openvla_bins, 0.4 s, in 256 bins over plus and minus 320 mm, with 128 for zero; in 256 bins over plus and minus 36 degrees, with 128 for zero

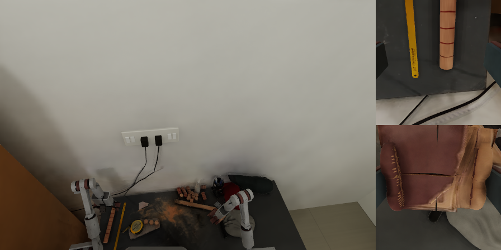R 169 517 1126, -12 59 80, 79 -43 44, 73. L -441 485 1136, -2 70 72, -100 -1 -2, 78. Camera 1275, 2 -70 -72

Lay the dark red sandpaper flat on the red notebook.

144 115 155 143 158 164 221 128 128 128 128 128 128 254
